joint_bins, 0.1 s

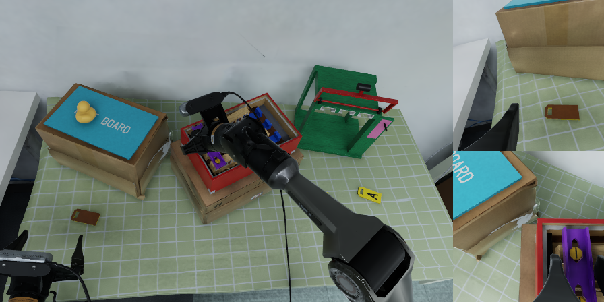R joints 42 105 -93 -9 44 14, 401 4 243, 52 30 -80, 50 -87 0, 32. L joints 5 0 3 1 22 13, 174 310 160, 93 7 -37, -2 -98 -22, 100. Camera 5 2 849, 51 -7 -86, 1 -100 9

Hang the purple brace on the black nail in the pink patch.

128 128 128 128 128 128 80 128 128 128 128 128 128 255
